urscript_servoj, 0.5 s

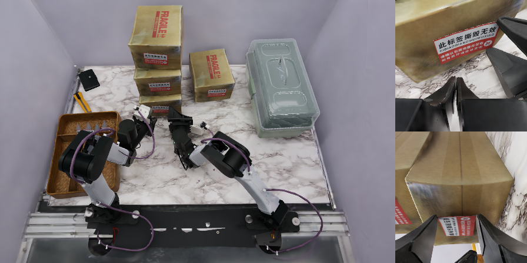R joints 54 140 72 67 51 89, 425 102 72, 100 6 -2, -2 -2 -100, 52. L joints -14 101 24 65 9 0, 393 186 60, 90 -37 -21, -37 -93 3, 0. Camera -133 -19 982, 46 1 -89, 4 -100 1
servoj([0.9510, 2.4441, 1.2589, 1.1753, 0.8820, 1.5594]) # right
rq_move(94) # right
servoj([-0.2415, 1.7592, 0.4131, 1.1396, 0.1487, -0.0036]) # left
rq_move(255) # left

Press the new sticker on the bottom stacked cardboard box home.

rq_move(112) # right
servoj([-0.2438, 1.7757, 0.4594, 1.1894, 0.1081, 0.0110]) # left
